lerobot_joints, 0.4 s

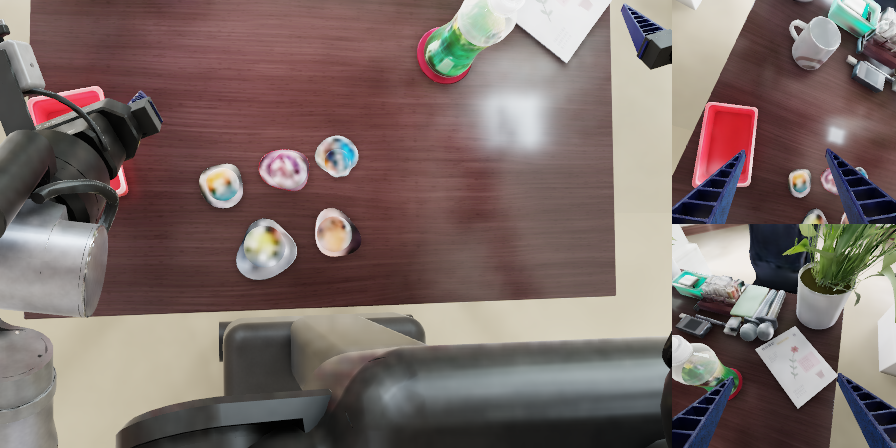R joints 0 -48 -12 -128 -51 60 -86, 442 -305 261, 79 24 -57, 30 -96 1, 103. L joints 17 31 25 -143 46 83 59, 307 339 202, 61 -7 -79, 29 -91 30, 83. Camera 143 212 865, 6 -18 -98, -2 -98 18
{"right_j1.pos": 0.2, "right_j2.pos": -48.2, "right_j3.pos": -11.9, "right_j4.pos": -127.7, "right_j5.pos": -50.8, "right_j6.pos": 60.0, "right_j7.pos": -85.8, "right_grip.pos": 100, "left_j1.pos": 17.0, "left_j2.pos": 31.2, "left_j3.pos": 25.4, "left_j4.pos": -142.6, "left_j5.pos": 45.5, "left_j6.pos": 83.4, "left_j7.pos": 58.7, "left_grip.pos": 80}

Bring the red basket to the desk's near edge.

{"right_j1.pos": 0.2, "right_j2.pos": -48.2, "right_j3.pos": -11.9, "right_j4.pos": -127.7, "right_j5.pos": -50.8, "right_j6.pos": 60.0, "right_j7.pos": -85.8, "right_grip.pos": 100, "left_j1.pos": 14.3, "left_j2.pos": 30.0, "left_j3.pos": 25.4, "left_j4.pos": -140.2, "left_j5.pos": 44.8, "left_j6.pos": 89.6, "left_j7.pos": 49.0, "left_grip.pos": 73}
